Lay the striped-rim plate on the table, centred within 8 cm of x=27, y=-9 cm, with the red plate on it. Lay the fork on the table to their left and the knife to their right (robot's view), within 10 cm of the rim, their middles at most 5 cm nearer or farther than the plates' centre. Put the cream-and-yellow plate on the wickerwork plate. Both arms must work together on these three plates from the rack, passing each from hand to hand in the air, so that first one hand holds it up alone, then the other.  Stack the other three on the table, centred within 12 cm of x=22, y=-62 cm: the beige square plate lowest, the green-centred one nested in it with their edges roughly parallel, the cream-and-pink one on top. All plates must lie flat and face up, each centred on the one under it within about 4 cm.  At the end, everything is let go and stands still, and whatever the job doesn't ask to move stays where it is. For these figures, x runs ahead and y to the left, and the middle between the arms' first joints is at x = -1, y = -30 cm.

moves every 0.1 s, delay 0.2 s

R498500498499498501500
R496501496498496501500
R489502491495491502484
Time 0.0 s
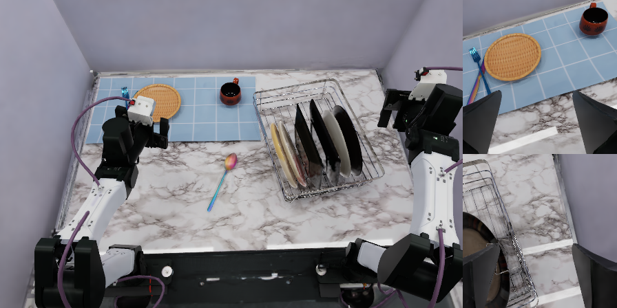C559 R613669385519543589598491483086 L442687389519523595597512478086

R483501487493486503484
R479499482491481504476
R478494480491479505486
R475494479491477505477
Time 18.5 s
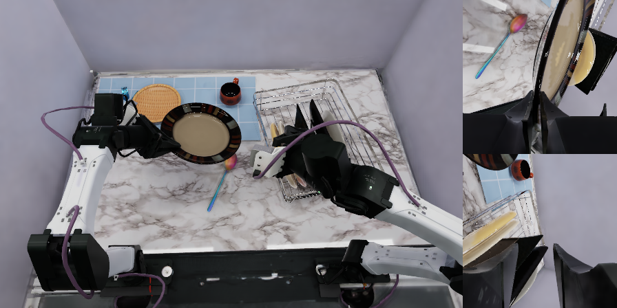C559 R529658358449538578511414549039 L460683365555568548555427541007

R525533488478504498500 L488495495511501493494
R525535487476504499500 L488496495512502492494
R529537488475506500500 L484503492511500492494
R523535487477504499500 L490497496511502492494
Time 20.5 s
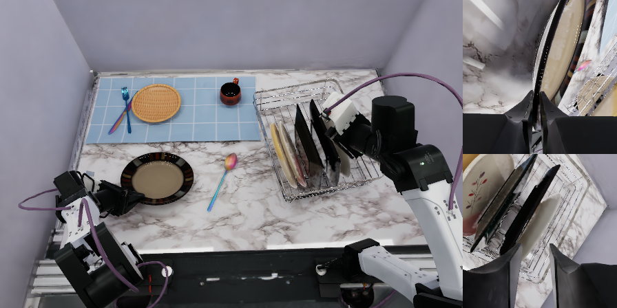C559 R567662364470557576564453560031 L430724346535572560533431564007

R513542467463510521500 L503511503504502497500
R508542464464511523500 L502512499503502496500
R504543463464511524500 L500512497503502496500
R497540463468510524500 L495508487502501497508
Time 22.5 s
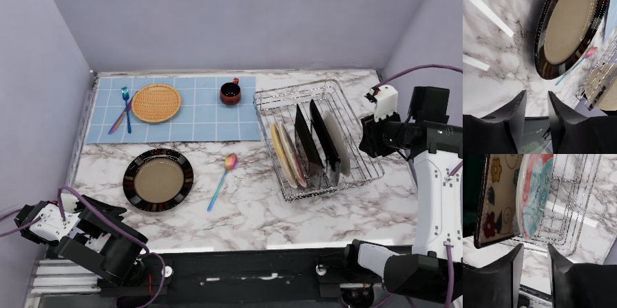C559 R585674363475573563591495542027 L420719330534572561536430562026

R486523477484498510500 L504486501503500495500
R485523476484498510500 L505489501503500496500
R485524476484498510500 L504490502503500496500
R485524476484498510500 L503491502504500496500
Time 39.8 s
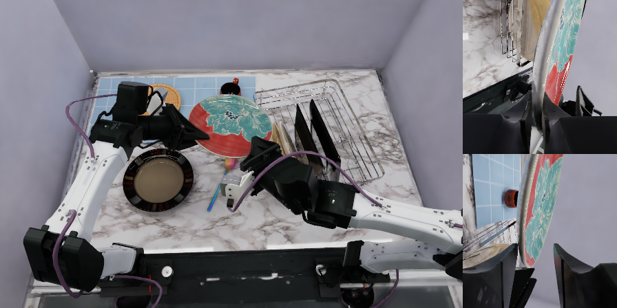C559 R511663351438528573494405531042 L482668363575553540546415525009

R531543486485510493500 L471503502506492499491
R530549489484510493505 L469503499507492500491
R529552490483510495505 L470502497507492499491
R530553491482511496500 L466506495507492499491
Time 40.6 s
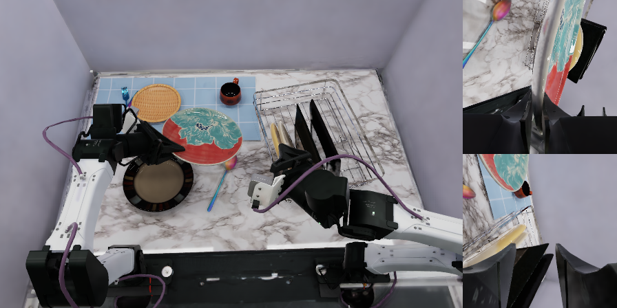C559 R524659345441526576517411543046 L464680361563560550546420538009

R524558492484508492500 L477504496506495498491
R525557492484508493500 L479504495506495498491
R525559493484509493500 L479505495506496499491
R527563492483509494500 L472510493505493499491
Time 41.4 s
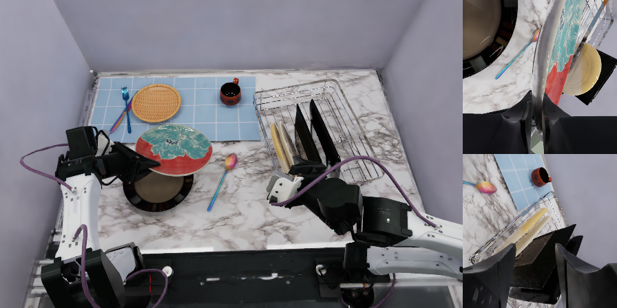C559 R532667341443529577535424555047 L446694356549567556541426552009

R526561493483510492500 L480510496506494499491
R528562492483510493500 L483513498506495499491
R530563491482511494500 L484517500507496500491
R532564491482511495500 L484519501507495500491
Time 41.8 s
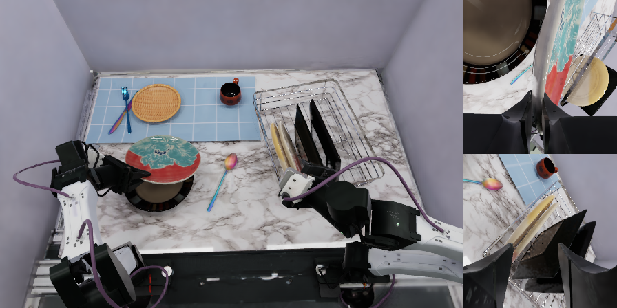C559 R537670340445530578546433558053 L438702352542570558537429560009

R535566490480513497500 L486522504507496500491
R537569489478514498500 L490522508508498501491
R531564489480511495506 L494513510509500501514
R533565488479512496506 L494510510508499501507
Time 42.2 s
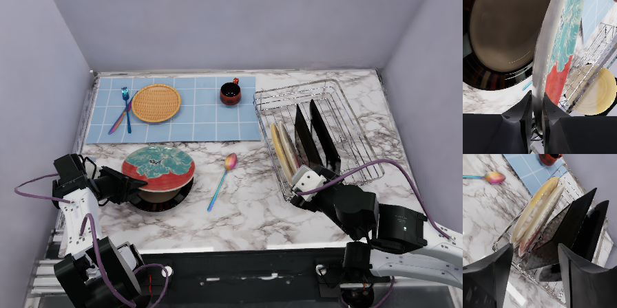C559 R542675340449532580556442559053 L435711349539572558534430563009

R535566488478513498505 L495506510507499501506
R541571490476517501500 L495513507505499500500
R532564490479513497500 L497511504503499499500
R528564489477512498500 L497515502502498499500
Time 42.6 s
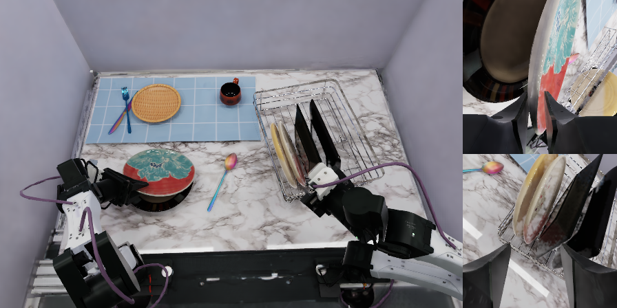C559 R551682339455534583571458556059 L434716350537571560536429561017

R525566488476511500500 L495514500503498500505
R531570488475515503500 L493517497503498500505
R531572488474517505500 L488514488501498500507
R523574486473515507500 L484510482
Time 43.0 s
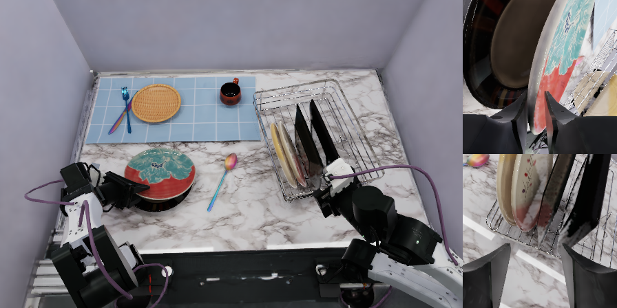C559 R560687341464537586583471547059 L433721349537571560535430562020

R518576486472515509500 L481501473
R514576486472514511500 L484497463500502499500
R508569486474511509500 L488489463500505499500
R503561486477507508500 L489480468501507501500
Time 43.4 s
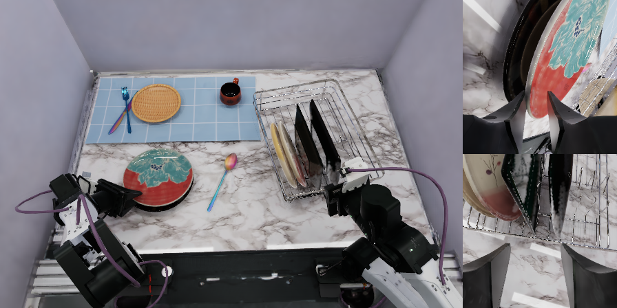C559 R568695342476541588593484533059 L427724345532572561534431563025

R498550485481502505500 L490479487501511507500
R497544485483501503500 L492483501500513512500
R499541485484501501500 L493489519499514514500
R500540485484501500500 L488495529497512517500
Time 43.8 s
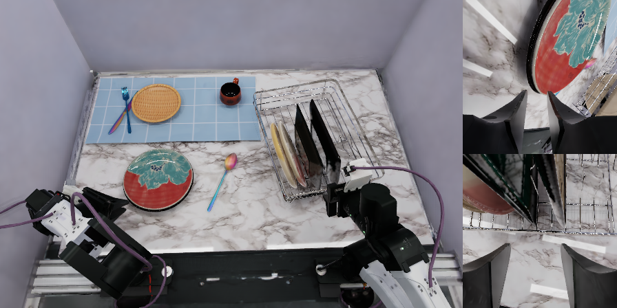C559 R571703343480547586597496524059 L420720337530573561540432562025

R501541485484501499500 L484499530497507515500
R501541485484500499500 L479501535498504516500
R501538486485500498500 L477502539499502516500
R502528487487500498500 L477501543500502517500
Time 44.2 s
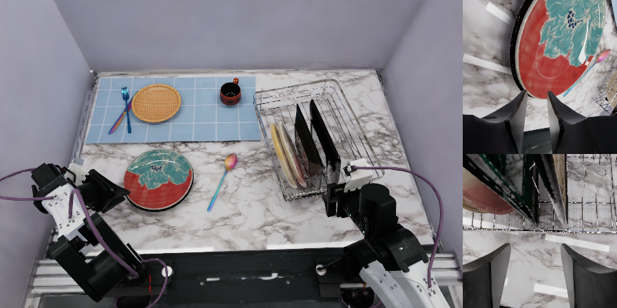C559 R570705342480548586597498523059 L419717345530578556560439552025

R503518491491500498500 L477501547501501517500
R502511494494500498500 L476501548502500517500
R502506497497500499500 L477502550502500517500
R502503499 L479501539502499514500
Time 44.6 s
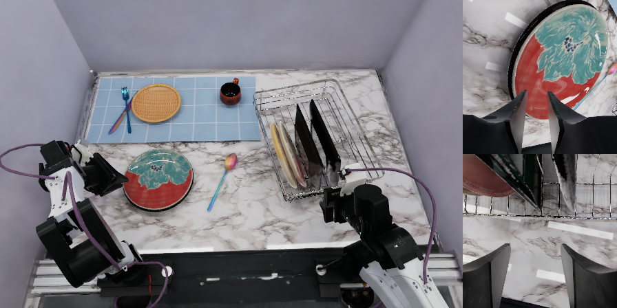C559 R570712340480556580597500524059 L416718357523582553572449547025

L480501540502499514505
L481501542503499515505
L482501549503500517500
L484501540503499514500
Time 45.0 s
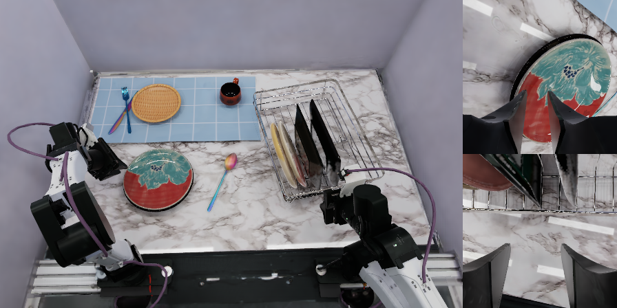C559 R571714339481558579597500524059 L413718367517583553579457543026

R500497502 L483501541503498514500
R499495503503500500500 L482501543504498515500
R499493504503500500500 L482502550504500516500
R499493504503500500500 L485501539504499513500
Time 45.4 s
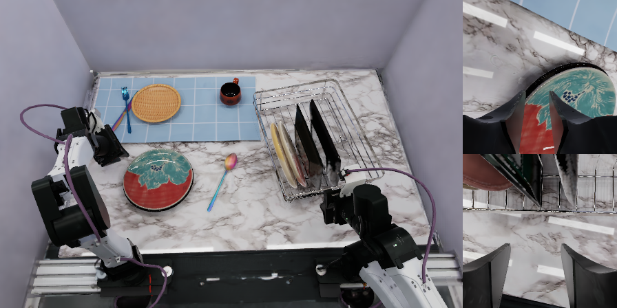C559 R571714339481559579597500523059 L411720378510584553586466538029

R499491505504500500500 L484501539504499514500
R499490506505500501500 L483500541505500516500
R498488508506500501500 L484501550506501518500
R498488508506500501500 L485501542505501515500
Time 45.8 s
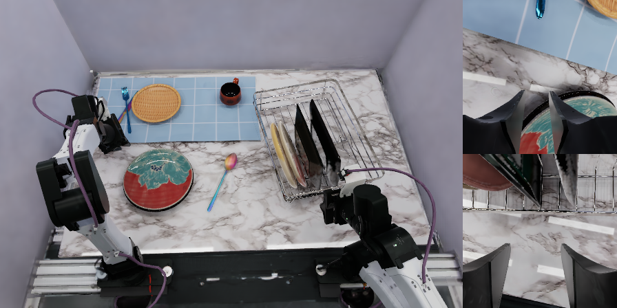C559 R571714339481559579597500523059 L410721391501584554591476535029

R498487508506500501500 L485501538505500514500
R498487508506500501500 L484499534505500513500
R498486507506500501500 L485498535505500513500
R498486507506500501500 L487499532505500512500
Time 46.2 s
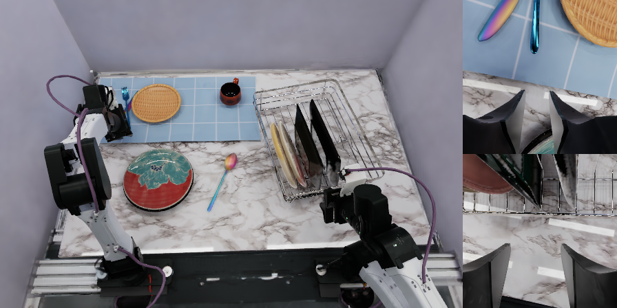C559 R570713339481557580597501523059 L409723402495583556594486530029

R498486507506500501500 L488499527504499511500
R499486507506501501500 L488498521504498509500
R499486508507501501500 L487497519504498508500
R499485508507501501500 L488497518504498507500
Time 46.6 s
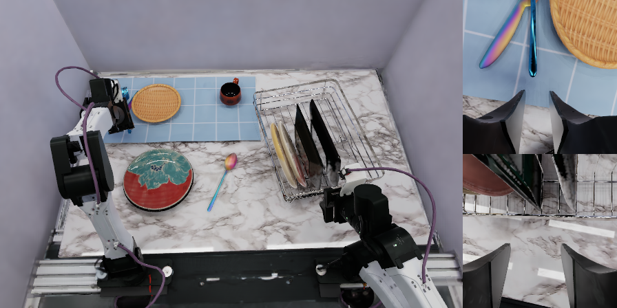C559 R570712340480557580597501523059 L408724410490581558596493527029

R499484508507501501500 L488497518504498507500
R500484508507501501500 L490497518504498507500
R500484508507501501500 L490497518504498507500
R500484508507501501500 L490497516503498506500
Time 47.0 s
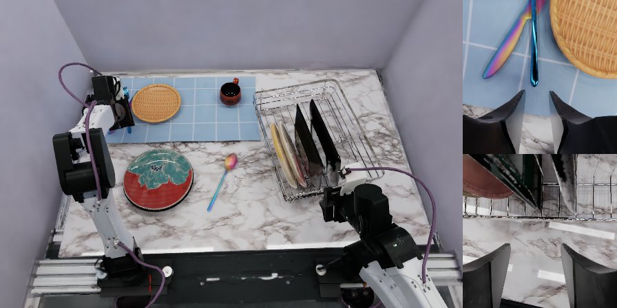C559 R570712340480555581597501523059 L407724413488580558597496526029

R499485507507501501500 L490497513503497505500
R499485506506501501500 L490497510503497504500
R500486506506501501500 L490497507503497504500
R500486506506501501500 L491497507503497503500
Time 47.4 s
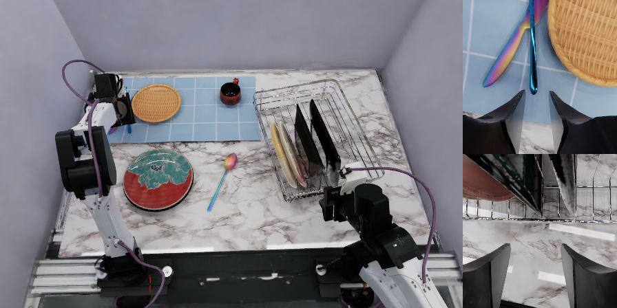C559 R570711341480554581597501523059 L407724416486580559597499525029

R500487506506501501500 L491497507503497503500
R500488504505501501500 L492498506502497503500
R500490503504500501500 L494498505502498502500
R500492502 L496498503
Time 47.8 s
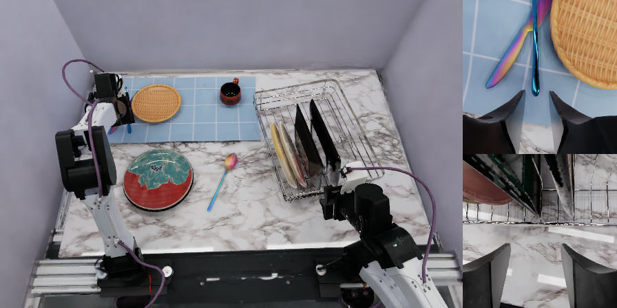C559 R570710342480553583597500523059 L407724416485579559597500525029

R500495501 L498498501
hold
hold
hold
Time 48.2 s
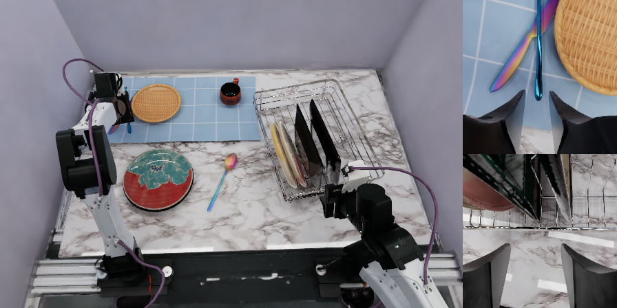C559 R570708343480549585597501522059 L405724418482578561596501527029

hold
hold
hold
hold
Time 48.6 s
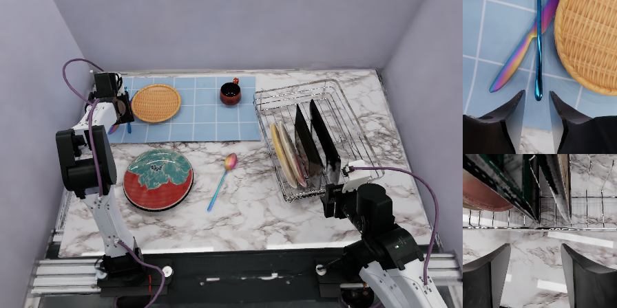C559 R570708343480549585597500522059 L405724418482578561596501527029

hold
hold
hold
R500502501
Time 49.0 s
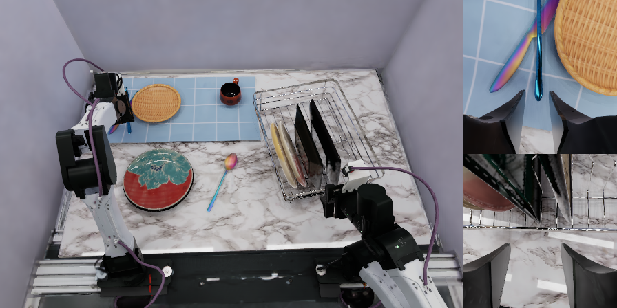C559 R570708343480549585597500523059 L405724418482578561596501527029

R500504502
R500506506500502500500
R499509509
R498510512
R497514514
R498516513497501499500
R498515512
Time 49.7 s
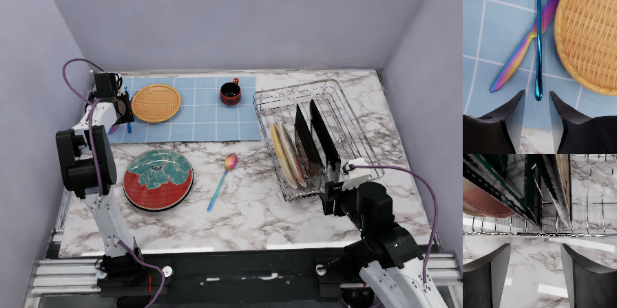C559 R569706345480547586597501523059 L405724418482578561596501527029

R498513510
R497513510
R496513511
R496513509
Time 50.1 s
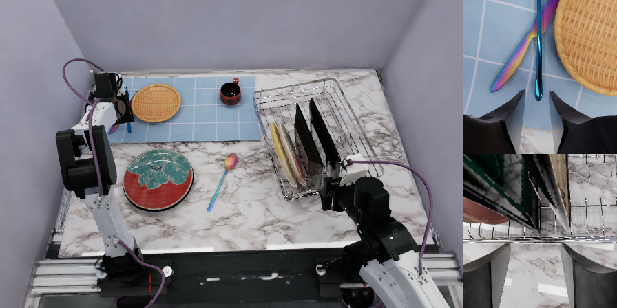C559 R569707348481548586598500521059 L405724418482578561596501527029

R497514507
R498515505
R498515503497500499500
R498515502497500499500
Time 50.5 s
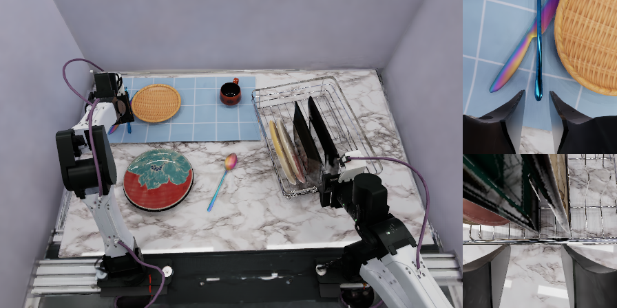C559 R569706350481547586598500521059 L405724418482578561596501527029

R499516502497500499500
R498516501497500500500
R498516501497500500500
R498516501497500499500
R499516501497500499500
R498516501497500499500
R498516502497500500500
R498516503497500500500
R498516505497500500500
R498516506497500499500
R498516505497500499500
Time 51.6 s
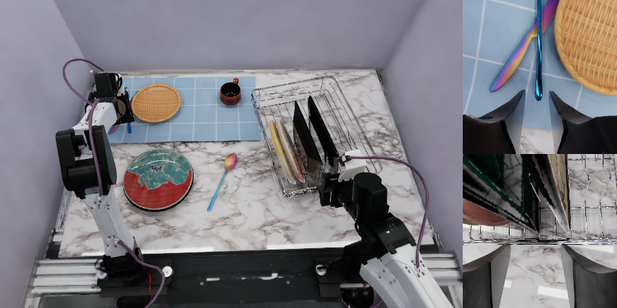C559 R569706351481547586598500521059 L405724417482578560596501527029

R498516503496500499500
R499517501496500499500
R500518498495500499500
R500518497495500499500
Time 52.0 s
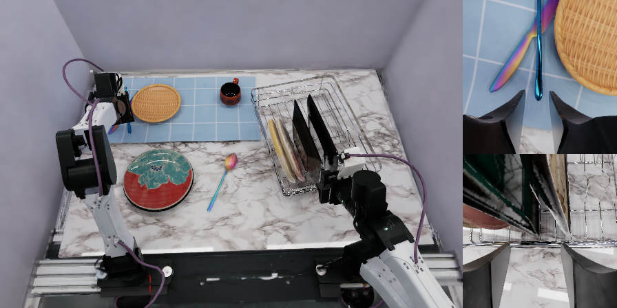C559 R568706352481546587598500521059 L405724417482578560596501527029

R500518497495500499500
R500518496495500499500
R501517495495500499500
R501516494494500499500
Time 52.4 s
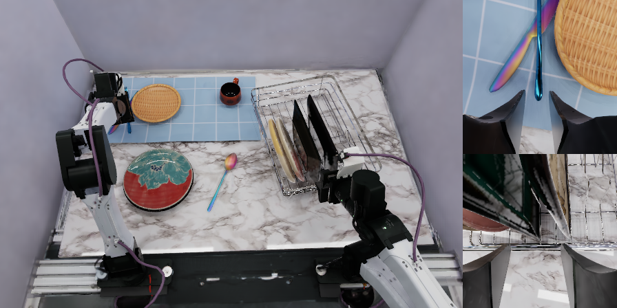C559 R568706353481545587598500521059 L405724417482578560596501527029

R502515493494500499500
R502515492493500499500
R502514492493500499500
R502511492494500499500
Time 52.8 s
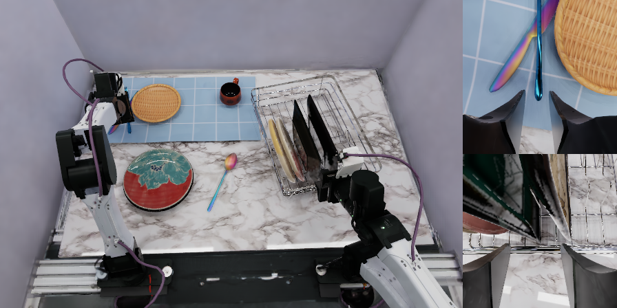C559 R568706354481544588598500521059 L405724417482578560596501527029

R502508493494500499500
R502501493494500499500
R501493493494500499500
R503485487494500499493
R504477482495500499493
R505466478494500499485
R504451480495500500490
R501428494494500501488
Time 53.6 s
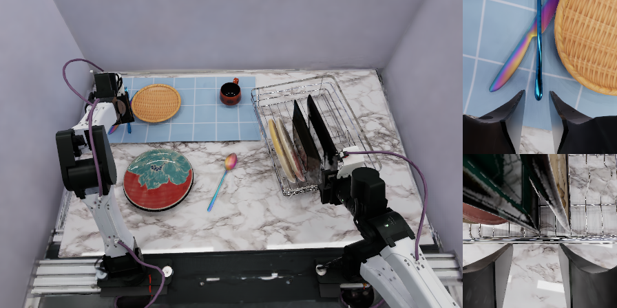C559 R569707350482553583598500521051 L405724417482578560596501527029

R498420505491500501494
R496424518485499500491
R495430527483499499494
R494444533485499499492
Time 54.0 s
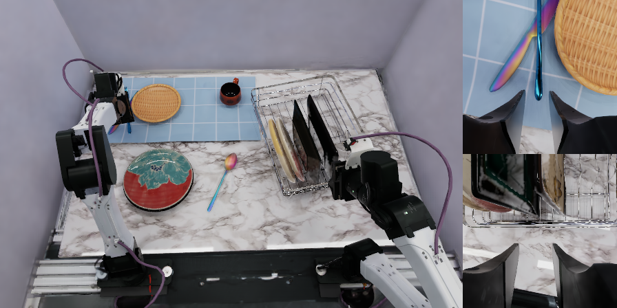C559 R569691347483564575598500522037 L405724417482578560596501527029

R493455535487497499495
R494466530491497500500
R495471528494497500500
R495472526499497501500
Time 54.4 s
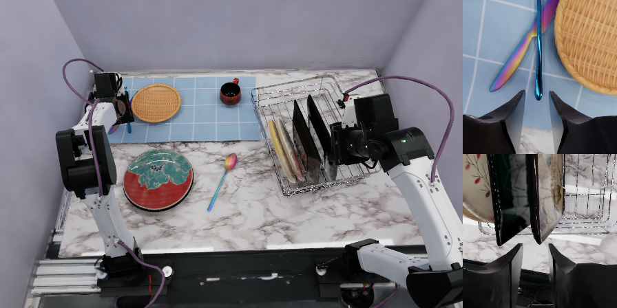C559 R567679358486582555598503520029 L405724417482578560596501527029

R495475525501497501500
R496478523502498501500
R497478522504498501500
R497477520505498501500
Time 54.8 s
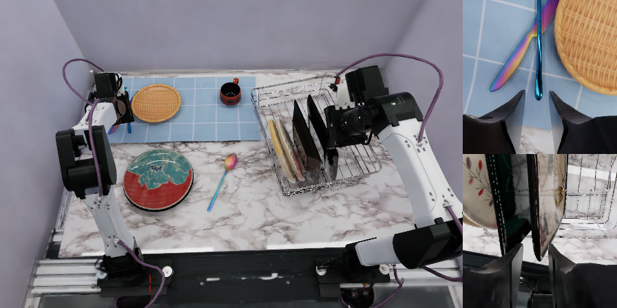C559 R566678365486588545598504521029 L405724417482578560596501527029

R498477516507499501500
R498477515508499501500
R499478515508499501500
R498477518508499501500
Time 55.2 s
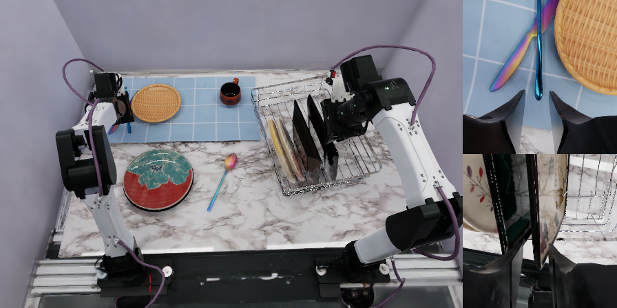C559 R565678368487591539598505521029 L405724417482578560596501527029

R497478520508499501500
R498479518508498501500
R499479514509499501500
R499478512510499502500
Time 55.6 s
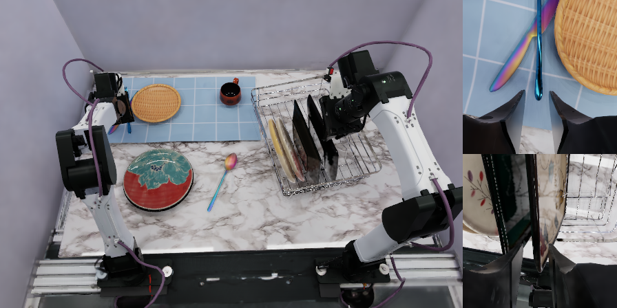C559 R564678371487592537598505521029 L405724417482578560596501527029

R499478511510499502500
R499477511511499502500
R499477511511499502500
R499478512511499502500
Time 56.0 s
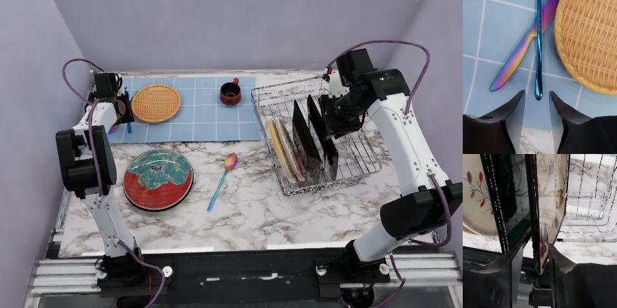C559 R564678371488593535598505521029 L405724417482578560596501527029

R500480511510499502500
R500485508508499501500
R500490505506499501500
R499493502504499500500
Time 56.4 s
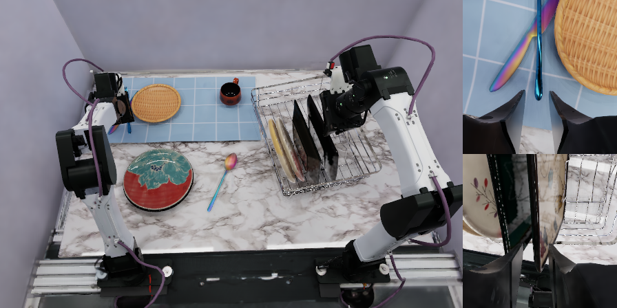C559 R564675373487591539598505522029 L405724417482578560596501527029

R499495501503500500500
R499497500
hold
hold
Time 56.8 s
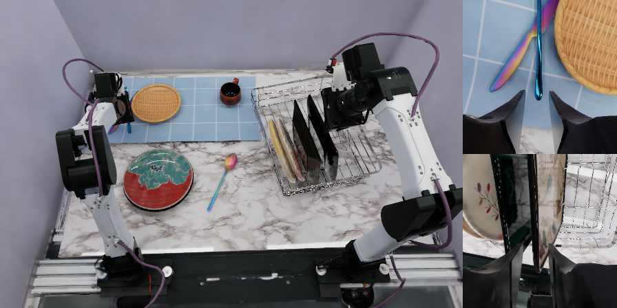C559 R564673374486589543597505522029 L405724417482578560596501527029

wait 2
R499508503499500500500 L499507503
R498514506499499500500 L499513506
R496527512 L499524510
R495541516 L499536514500501500500
R496535513 L499536513
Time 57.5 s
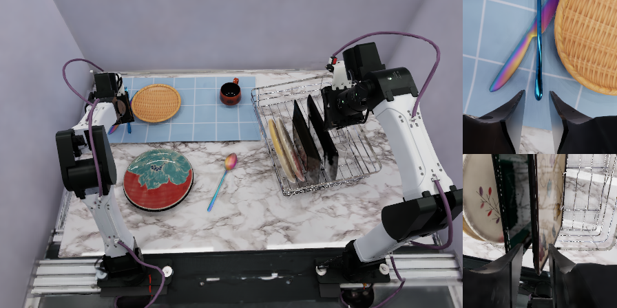C559 R564672375485588545597505523029 L405724417482578560596501527029

R495534516 L499539511
R495534519 L498534510
R495536517 L498528511
R496534513497499499500 L498527509
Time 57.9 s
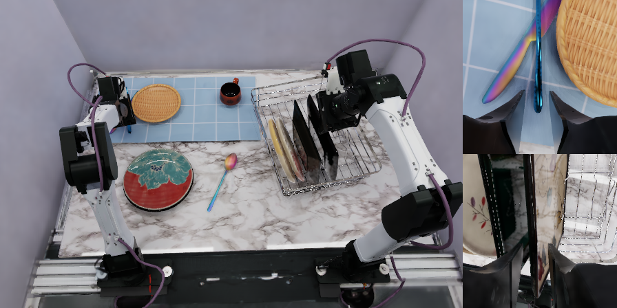C559 R563681379485588545597505523029 L405731420482578560596501527029

R496525509498499499494 L499522507
R497519505497499499494 L500518506
R498516502497498499495 L500516505
R499516500496499499500 L500516504
